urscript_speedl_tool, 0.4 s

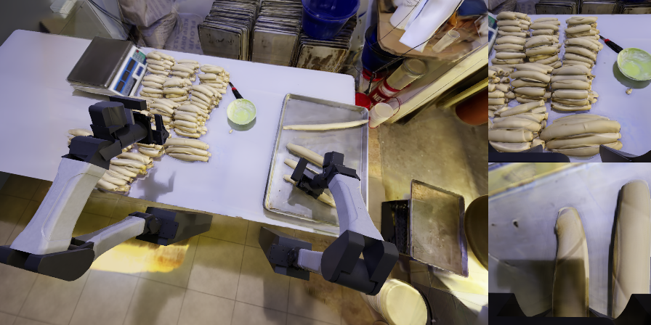R 287 745 119, -22 97 10, 50 3 86, 42. L -327 563 299, 15 67 72, 98 0 -20, 74. Camera 794, -1 95 31, 100 1 0

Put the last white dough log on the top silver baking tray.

speedl(in_tool([0.001, -0.001, 0.000, 0.00, 0.00, -0.01]), a=5) # right
rq_move(59) # right
speedl(in_tool([0.003, 0.046, 0.036, -0.04, 0.02, 0.04]), a=5) # left
rq_move(120) # left
